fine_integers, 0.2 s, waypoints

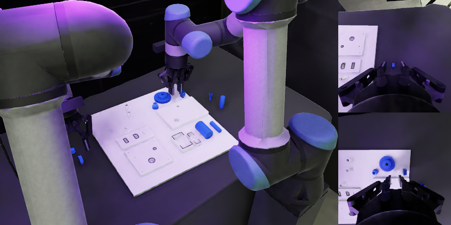R 504 -238 69, 1 0 -100, -13 -99 0, 25. L 474 168 57, -47 6 -88, 12 99 0, 43. Camera -272 427 835, 59 -48 -65, -63 -77 0
50414,-23823,6867,-31334,2038,-152,2515,47369,16753,5703,-1634,-26457,-441,4295

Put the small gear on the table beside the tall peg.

52679,-15946,5134,-31347,2032,-124,2523,47361,16744,5710,-1638,-26457,-443,4309
